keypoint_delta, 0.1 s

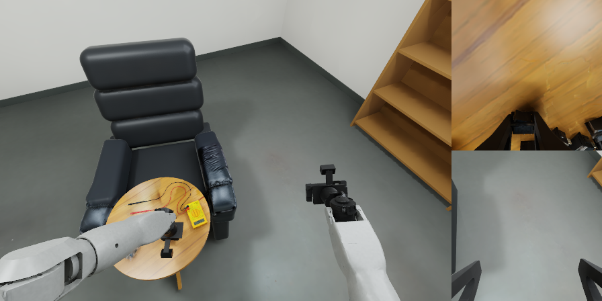R 359 737 429, 11 62 78, 99 -17 0, 89. L -227 1005 323, 1 100 1, -100 1 -1, 20. Base. Camera 1022, 0 78 63, 100 0 0

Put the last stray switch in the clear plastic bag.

L500501498514501500482501499 B500500500
